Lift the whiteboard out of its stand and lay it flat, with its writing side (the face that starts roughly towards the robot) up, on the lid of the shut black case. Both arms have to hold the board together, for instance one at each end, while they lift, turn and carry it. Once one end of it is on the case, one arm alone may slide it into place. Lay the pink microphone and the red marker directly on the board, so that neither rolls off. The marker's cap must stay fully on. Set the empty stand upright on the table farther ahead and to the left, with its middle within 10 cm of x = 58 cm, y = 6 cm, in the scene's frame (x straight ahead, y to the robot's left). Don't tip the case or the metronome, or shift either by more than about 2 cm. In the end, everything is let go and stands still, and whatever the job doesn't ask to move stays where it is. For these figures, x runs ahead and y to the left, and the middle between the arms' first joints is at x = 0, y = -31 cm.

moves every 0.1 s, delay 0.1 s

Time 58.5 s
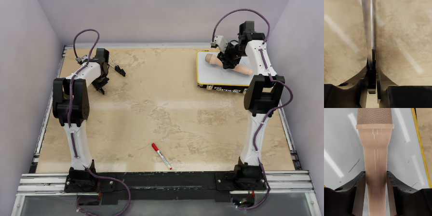C561 R577719431464586537541479589034 L419738409454583532566508575013

R493496509503496504490 L502497514504501498490
R494496509503497504490 L502498513504501499490
R494495510504497504490 L502498512504501499490
R494493508504497504490 L502498511503501499490
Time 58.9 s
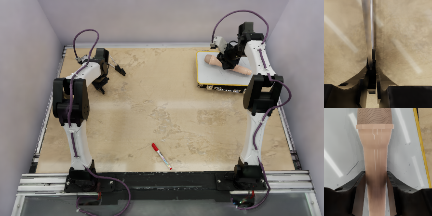C561 R577721432463586536539479589034 L419739410454583533566507575013

R494493507503498504490 L502498511503501499490
R494493507503498504490 L502497510503501499490
R494493507503498504490 L502497510503501499490
R494493507503498504490 L501497510503501499490
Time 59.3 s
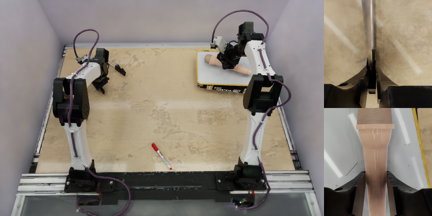C561 R577721433463585536539479590034 L419739411454583533566506575013

R495493506503498504490 L501497509
R495493505503498503490 L501497508
R496493503502499503490 L501496505
R497493503 L501496504
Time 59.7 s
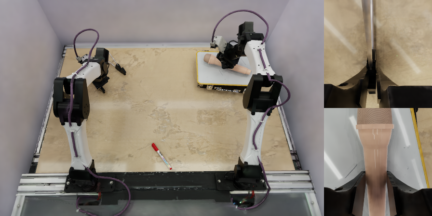C561 R576721434460584537539479590034 L419739412455583534567505574013

R499494503 L501496503
R500497501 L501496503
L501496503
R501501499 L501497503
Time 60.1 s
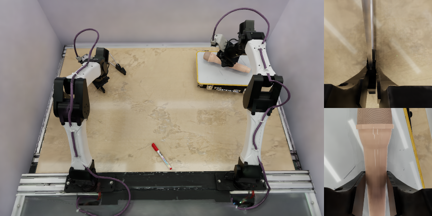C561 R575719435459583538538478590034 L419739412455583534567505574013

R500502499 L501497502
R500502499 L501497502
R500502498 L501497502
R500501498 L500498502
L500498502
L500498501
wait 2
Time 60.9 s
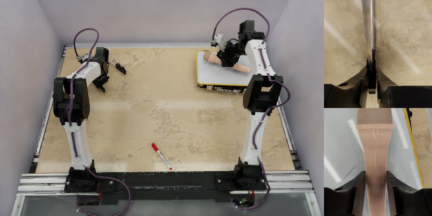C561 R575719435459583538538478590034 L419739413455582535567505574013

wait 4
R500506499 L500503500
R500510499 L501507499
R500511500 L501508499
R501507503 L501510497
R501503505503500499521 L501510495498500500526
R501503504502500499521 L501511493497500500526
